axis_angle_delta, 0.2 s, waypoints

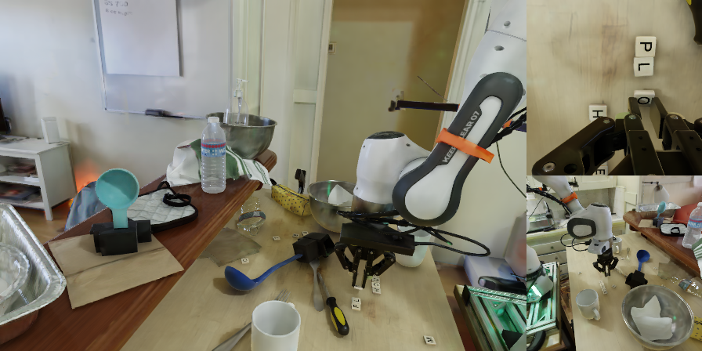R 359 -84 33, 1 -1 -100, 100 0 1, 17. Camera 416 598 514, 24 -91 -34, -96 -27 4

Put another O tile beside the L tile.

position: 0.2 0.2 -0.3; rotation: 0.44 0.82 0.36 1.4; gripper: 0.8
